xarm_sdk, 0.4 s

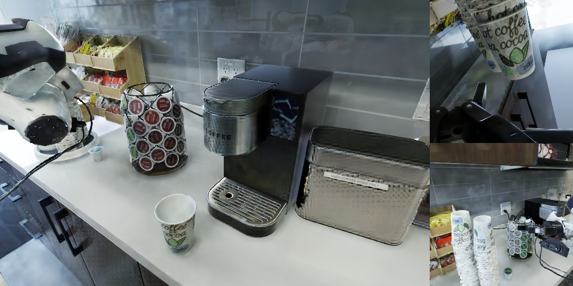R 422 239 347, 34 93 17, -90 27 34, 87. Camera 175 -558 474, 70 53 -48, 59 -80 -2
arm.set_servo_cartesian([421.9, 238.8, 346.7, 63.9, 67.7, 135.5])
arm.set_gripper_position(843)

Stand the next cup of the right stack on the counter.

arm.set_servo_cartesian([447.0, 271.3, 350.1, 35.0, 78.0, 106.7])
arm.set_gripper_position(846)
